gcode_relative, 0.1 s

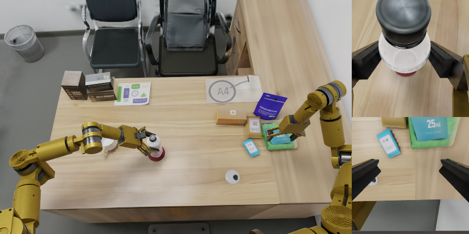R 440 -474 200, 2 -1 -100, -3 -100 1, 91. L 464 98 142, 13 -57 -81, -98 -22 0, 66. Camera 9 -7 1324, 45 0 -89, -3 -100 -2

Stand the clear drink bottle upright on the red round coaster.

T2 G91 G1 X-0.1 Y0.0 Z-1.0 A0.0 B0.0 C0.0 S51.4
